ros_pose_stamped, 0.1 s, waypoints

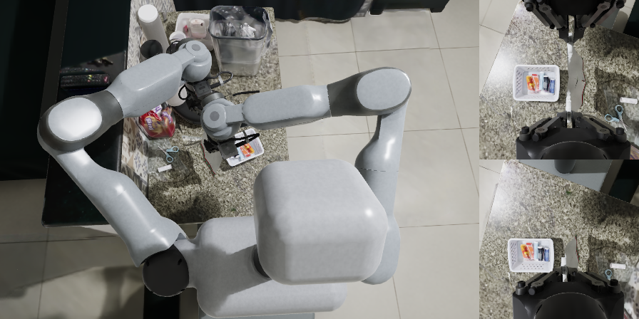R 354 110 304, 12 5 -99, -38 93 0, 9. L 463 150 304, -13 -5 -99, -37 93 0, 9. Camera -24 58 1352, 31 -1 -95, -5 -100 -1
right_pose: {position: {x: 0.3536, y: 0.1102, z: 0.3036}, orientation: {x: -0.191, y: 0.980, z: 0.014, w: 0.063}}
right_gripper: {position: 0.0090}
left_pose: {position: {x: 0.4631, y: 0.1505, z: 0.3036}, orientation: {x: 0.188, y: -0.980, z: 0.014, w: 0.068}}
left_gripper: {position: 0.0090}

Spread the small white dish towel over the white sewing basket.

right_pose: {position: {x: 0.3560, y: 0.1108, z: 0.3024}, orientation: {x: -0.183, y: 0.981, z: 0.014, w: 0.066}}
right_gripper: {position: 0.0038}
left_pose: {position: {x: 0.4647, y: 0.1519, z: 0.3024}, orientation: {x: 0.184, y: -0.981, z: 0.014, w: 0.068}}
left_gripper: {position: 0.0039}
